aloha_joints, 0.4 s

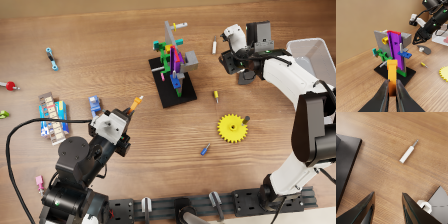R joints 4 102 66 -17 -14 -16, 447 -177 111, 57 28 -77, 41 -91 -3, 34. L joints -21 20 26 -18 13 12, 213 128 260, 81 -55 -21, -58 -80 -14, 9. Camera -41 47 891, 37 -2 -93, -8 -100 -1
[-0.362, 0.351, 0.446, -0.316, 0.223, 0.201, 0.10, 0.064, 1.775, 1.151, -0.292, -0.239, -0.274, 0.36]

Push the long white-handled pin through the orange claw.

[-0.338, 0.164, 0.329, -0.313, 0.012, 0.013, 0.00, 0.159, 1.982, 1.283, -0.162, 0.062, 0.054, 0.36]
